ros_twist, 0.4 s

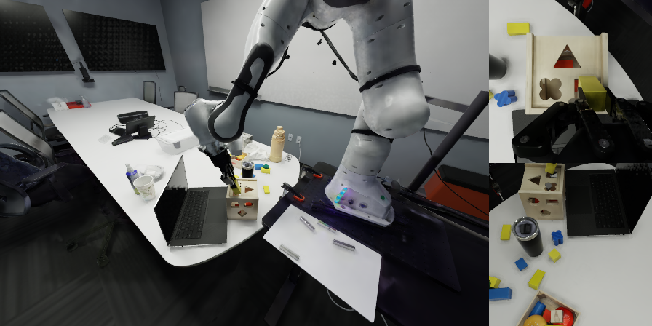R 370 250 195, -28 -24 -93, -66 75 0, 29. Camera 5 608 628, 55 -64 -54, -75 -66 2

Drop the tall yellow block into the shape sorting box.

twist: {linear: {x: 0.001, y: 0.001, z: -0.015}, angular: {x: 0.01, y: -0.01, z: 0.00}}
gripper: {position: 0.000}
